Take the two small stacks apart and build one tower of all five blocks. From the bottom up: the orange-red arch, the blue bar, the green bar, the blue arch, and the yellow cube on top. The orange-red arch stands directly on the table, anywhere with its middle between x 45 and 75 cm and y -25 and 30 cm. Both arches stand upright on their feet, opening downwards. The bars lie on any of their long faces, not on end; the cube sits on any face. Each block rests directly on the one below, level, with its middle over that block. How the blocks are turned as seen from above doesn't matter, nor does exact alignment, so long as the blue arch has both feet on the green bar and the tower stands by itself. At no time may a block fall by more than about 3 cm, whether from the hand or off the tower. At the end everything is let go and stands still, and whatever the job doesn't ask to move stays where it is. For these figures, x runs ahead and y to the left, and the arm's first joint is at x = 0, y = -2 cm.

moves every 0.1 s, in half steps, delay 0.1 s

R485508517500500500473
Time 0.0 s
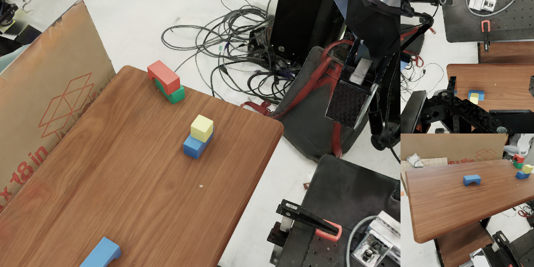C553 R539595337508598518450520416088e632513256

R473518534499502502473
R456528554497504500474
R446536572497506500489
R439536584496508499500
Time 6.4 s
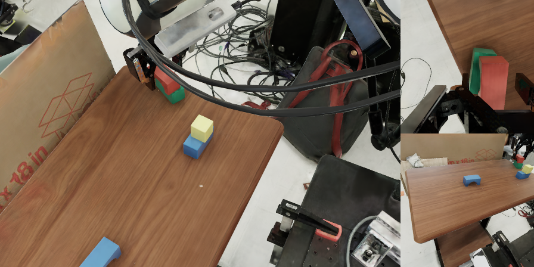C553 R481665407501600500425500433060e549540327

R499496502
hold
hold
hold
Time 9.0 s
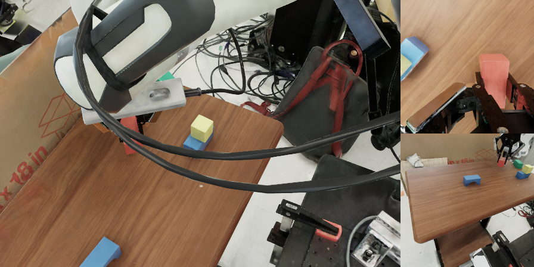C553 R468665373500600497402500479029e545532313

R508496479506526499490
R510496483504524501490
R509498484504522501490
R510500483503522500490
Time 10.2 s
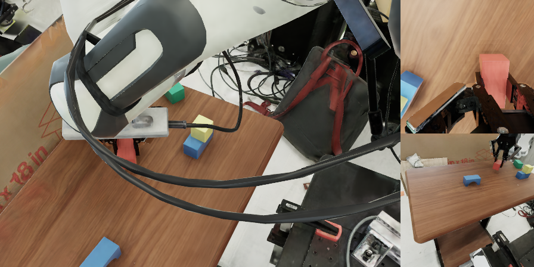C553 R468668369500600498400500497029e543532309

R507492497
R504492498
R503494500
hold
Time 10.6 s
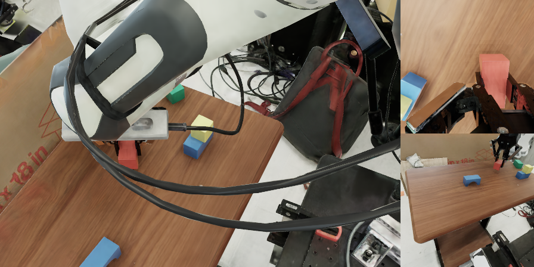C553 R469667368501600499400501498029e543531308

hold
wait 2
R499516502
R499530502
R499534502
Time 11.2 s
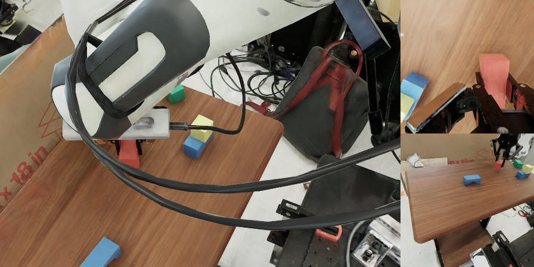C553 R469667368501600499400501499029e543531308

R496536502
R493532503
R490524503
R490518503
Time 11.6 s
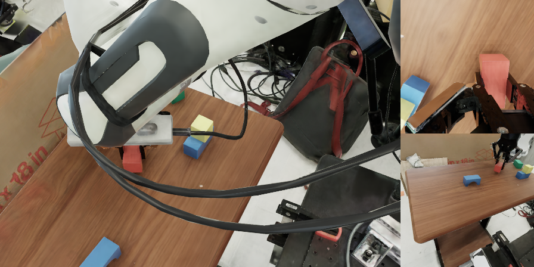C553 R470670368501600500400501499029e543532308

R489516502
R489514502
R489514502
R490512503
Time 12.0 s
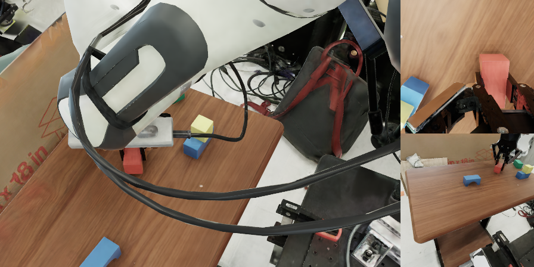C553 R470671368501600500400501498029e542533309

R490508503
R494504505
R496502505
hold
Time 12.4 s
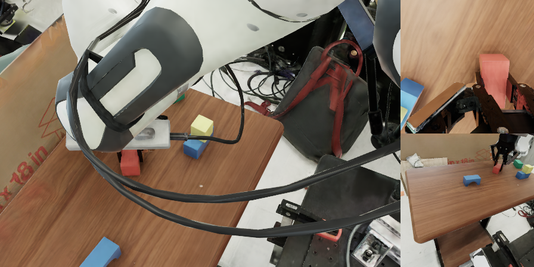C553 R469672368500600500400500499029e541534309

hold
R502502497500498500531
R502502497500498500531
R502502497500498500531
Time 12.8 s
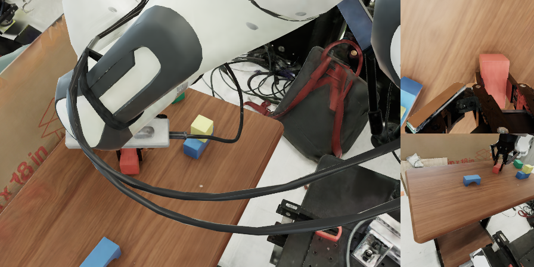C553 R469672369500600500400500499038e541534310

R502500497500498500522
R501478498500498500511
R501458498
R509422501500508500500
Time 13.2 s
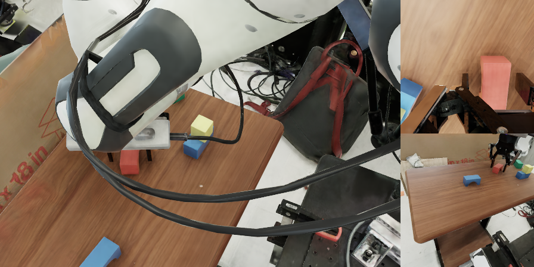C553 R468672369500600500400500498060e542533309

R519392501500516500500
R552376510498530499500
R583372515500542497500
R608400514500548497500
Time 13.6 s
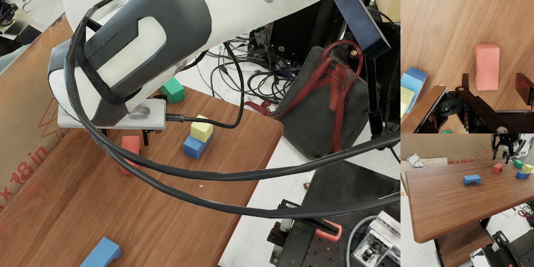C553 R470659372499600499400499507060e547528308

R619430510500548497500
R614456503500544497500
R602478499500542497500
R584488499501538498500
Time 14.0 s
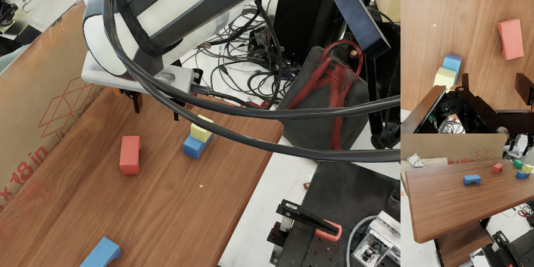C553 R485651376500600499404501528060e555520306

R570492499502534501500
R554492497502530501500
R545492496502528501500
R538492495502526501500
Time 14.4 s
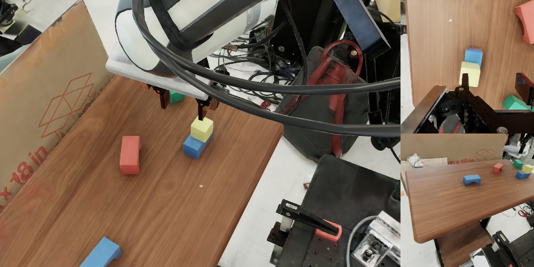C553 R493652377501600499409501540060e557518306

R532494496502524501500
R530494497502522501500
R525492496502518501500
R522494494502514501500
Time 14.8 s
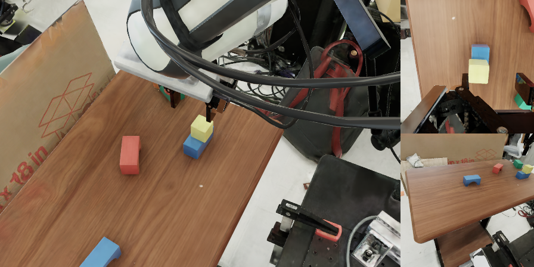C553 R496653378501600499412501548060e558518306

R519496494502510501500
R517498493502508501500
R516496495502508501500
R514492495502506501500
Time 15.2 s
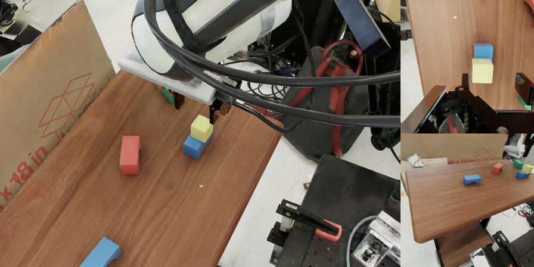C553 R497654378501600499413501549060e558518306

R512490497502506501500
R511490498502506501500
R511490498502506501500
R511490495
R507490493
